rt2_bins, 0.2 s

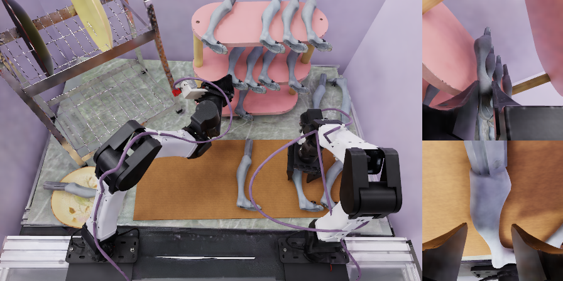R 230 -294 30, 5 0 -100, -16 -99 0, 58. L 466 -47 233, 98 -9 15, -17 -44 88, 18. Camera -184 19 944, 52 -2 -86, 0 -100 3

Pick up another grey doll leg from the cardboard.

0 128 128 128 128 128 128 87 129 128 124 130 129 129 255
